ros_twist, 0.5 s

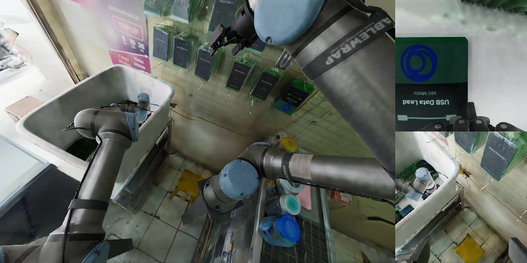R 370 -353 435, 48 3 -88, 2 -100 -2, 88. L 726 -108 -355, -1 0 -100, 68 -74 0, 1. Camera -59 -40 663, 49 -36 -80, -37 -91 19

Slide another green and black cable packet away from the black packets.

right_twist: {linear: {x: 0.000, y: 0.000, z: 0.000}, angular: {x: 0.00, y: 0.00, z: 0.00}}
right_gripper: {position: 0.088}
left_twist: {linear: {x: 0.011, y: -0.011, z: 0.001}, angular: {x: 0.00, y: 0.00, z: -0.02}}
left_gripper: {position: 0.004}
